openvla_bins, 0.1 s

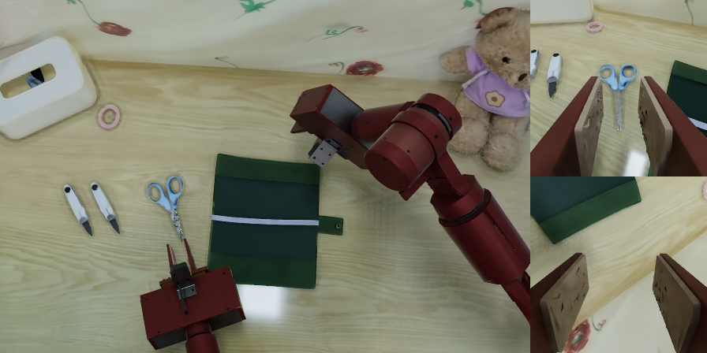R 68 -65 944, -43 0 90, -77 -52 -37, 37. L -137 121 991, -28 -73 62, 95 -31 6, 19. Camera 1106, 0 -19 -98

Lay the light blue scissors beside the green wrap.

done
